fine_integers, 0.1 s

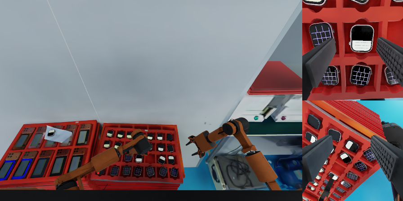R 431 -229 121, 18 25 -95, -85 -44 -28, 54. L 425 90 31, 9 7 -99, -1 -100 -7, 58. Base. Camera 55 1 926, 69 0 -72, 0 -100 0
43054,-22858,12106,-24328,14467,-345,5428,42518,9034,3141,-30691,158,-1454,5839,0,0,0

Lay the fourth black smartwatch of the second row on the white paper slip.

43075,-22848,12126,-24323,14476,-350,5512,42518,9034,3141,-30692,159,-1464,5813,0,0,-3
